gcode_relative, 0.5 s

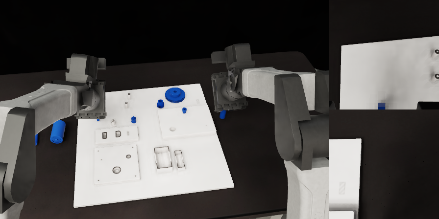R 504 -268 34, 64 -2 -76, -3 -100 0, 32. L 525 94 45, 69 -9 -72, -14 -99 0, 25. Camera -121 10 706, 69 -12 -71, -16 -99 0

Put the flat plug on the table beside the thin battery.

T1 G91 G1 X-9.2 Y0.2 Z19.6 A0.0 B0.0 C0.0 S32.2
T2 G91 G1 X7.4 Y-1.5 Z-9.5 A0.1 B-0.1 C-0.3 S25.7
